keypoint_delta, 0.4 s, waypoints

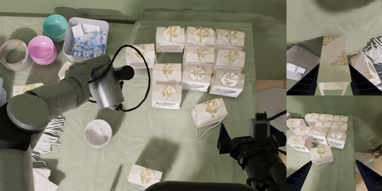R 264 987 209, -11 58 80, 99 1 12, 103. L -195 1097 359, -33 91 24, -59 0 -81, 59. Camera 1172, 0 96 28, 100 0 0

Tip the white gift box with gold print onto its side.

L501500500506500510493500492
